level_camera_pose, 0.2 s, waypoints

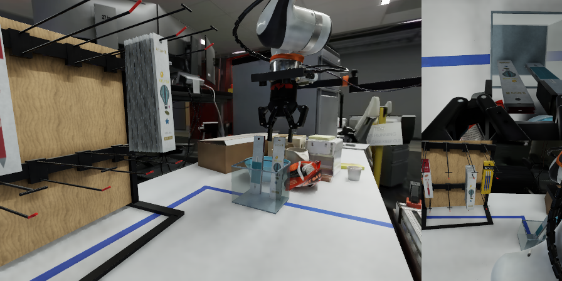R 199 83 615, -11 98 -15, -80 0 59, 53. Camera 267, 0 13 99, 100 2 0
R550521404489598485420500559053

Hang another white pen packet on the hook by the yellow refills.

R549521404489598485419500559053
